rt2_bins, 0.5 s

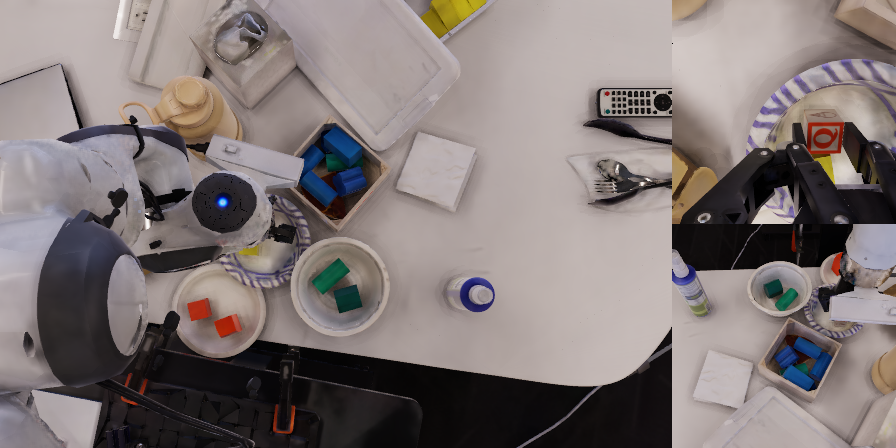R 400 -13 33, 0 0 -100, -11 -99 0, 35. Camera 338 -153 1177, 8 1 -100, 17 -98 0

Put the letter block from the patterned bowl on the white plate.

0 128 128 128 128 128 128 255
